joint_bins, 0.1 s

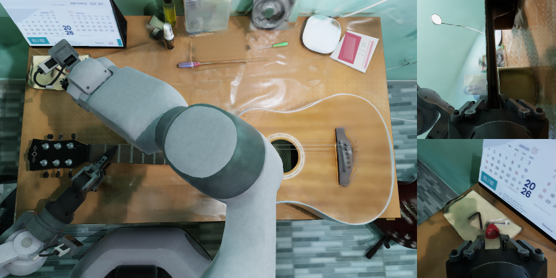R joints 16 86 -94 57 105 -17 2, 625 122 36, 41 44 -80, 72 -69 -1, 25. L joints 45 -49 52 -86 45 21 -44, 413 -4 90, 77 -64 -1, -1 1 -100, 20. Camera 299 -193 869, 18 -4 -98, -1 -100 4

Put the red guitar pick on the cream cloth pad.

128 128 128 128 128 128 128 61 128 128 128 128 128 128 128 0
